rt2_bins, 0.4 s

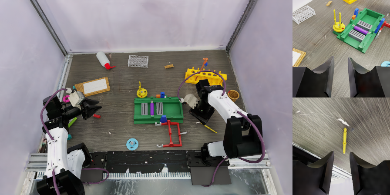R 185 -311 72, -1 0 -100, 79 -61 0, 31. L 225 226 203, 57 -80 -18, -82 -58 0, 26. Camera -171 -29 950, 50 2 -87, -1 -100 -3

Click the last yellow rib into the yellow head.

0 132 125 106 129 127 128 165 128 128 128 128 128 128 176
